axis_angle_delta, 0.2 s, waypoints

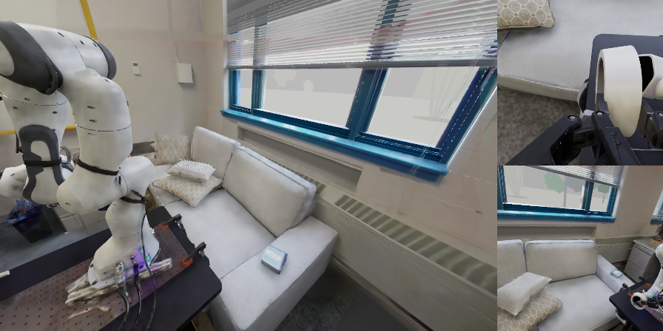R -17 252 464, 69 15 -71, 11 -99 -10, 29. Camera -13 -613 1000, 63 64 -44, 73 -69 4

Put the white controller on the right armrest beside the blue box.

position: 0.1 -0.3 0.5; rotation: -0.23 -0.49 0.84 1.3; gripper: 0.0
